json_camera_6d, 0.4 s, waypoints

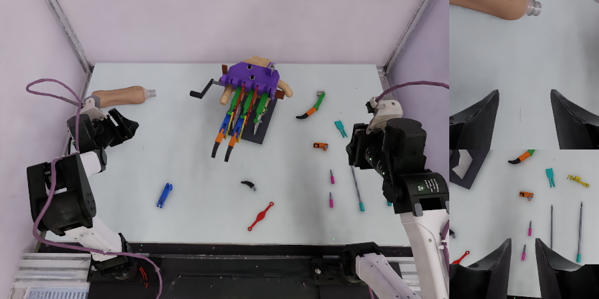R 318 -7 799, -5 -44 90, 100 -7 2, 28. L -314 -72 1057, 21 -57 79, 87 -26 -42, 62. Camera 958, -1 -51 -86
{"right": {"position": [0.318, -0.007, 0.799], "rotation": [-0.050, -0.895, -0.444, 0.997, -0.067, 0.023], "gripper": 0.028}, "left": {"position": [-0.314, -0.072, 1.057], "rotation": [-0.448, -0.775, -0.445, 0.870, -0.263, -0.417], "gripper": 0.062}}

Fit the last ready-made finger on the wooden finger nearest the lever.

{"right": {"position": [0.318, -0.006, 0.799], "rotation": [-0.051, -0.895, -0.444, 0.997, -0.068, 0.023], "gripper": 0.028}, "left": {"position": [-0.458, 0.035, 1.030], "rotation": [0.082, -0.949, -0.304, 0.993, 0.104, -0.058], "gripper": 0.063}}
